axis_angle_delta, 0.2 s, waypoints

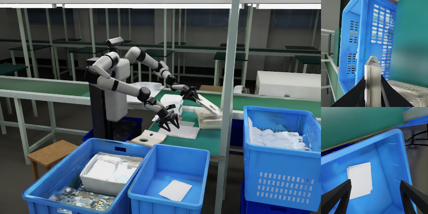R 490 -292 165, 55 14 -82, 83 -23 51, 64. L 552 52 220, 83 -31 -47, -53 -13 -84, 16. Camera 898 -1663 812, -31 89 -34, 94 33 0

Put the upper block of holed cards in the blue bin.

right position: 0.1 1.2 0.8; rotation: 0.24 -0.47 0.85 4.1; gripper: 6.4
left position: -0.7 -0.6 -0.2; rotation: -0.70 0.15 -0.70 3.6; gripper: 0.0
